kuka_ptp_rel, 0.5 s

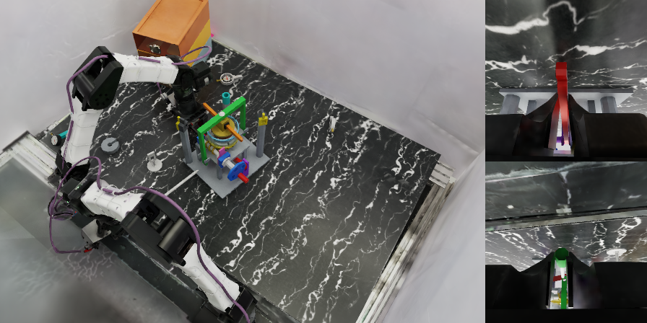R joints 95 123 95 -66 16 -74, 47 81 59, 27 -6 -96, 17 98 -1, 16. L joints -14 122 88 -55 11 -96, 372 141 30, -3 -18 -98, 99 -15 0, 10. Camera -167 -423 1105, 42 31 -85, 60 -80 1

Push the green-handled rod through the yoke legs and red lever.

R: PTP_REL {A1 -0.41, A2 -0.28, A3 -0.57, A4 0.42, A5 0.02, A6 -0.50}
R: GRIP(0.0)
L: PTP_REL {A1 -1.59, A2 -0.76, A3 3.07, A4 -4.24, A5 -4.02, A6 -1.75}
L: GRIP(0.0)
